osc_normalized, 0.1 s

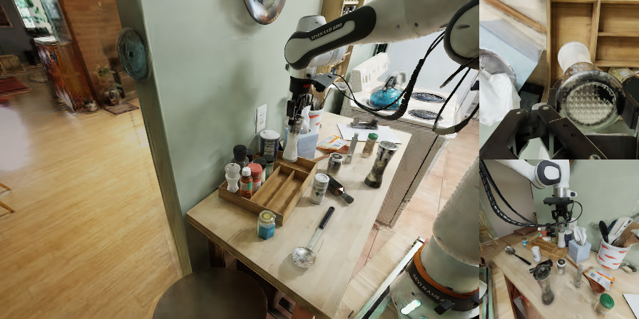R 582 -100 240, 0 0 -100, -36 93 0, 65. Camera 37 566 629, 66 -49 -57, -59 -81 0

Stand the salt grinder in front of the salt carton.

[0.015, 0.005, -0.053, 0.000, 0.000, 0.000, 0.42]
